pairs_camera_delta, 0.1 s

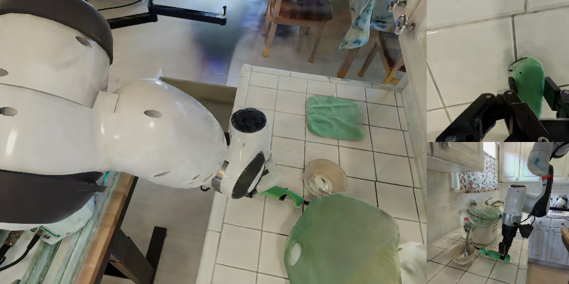R 122 127 862, 16 50 85, 33 -84 43, 37. Camera 831, 0 -56 -83

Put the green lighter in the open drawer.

position x=+1 y=-1 z=+0 rotation rx=+0.1 ry=+0.0 rz=+0.0 grip=-37
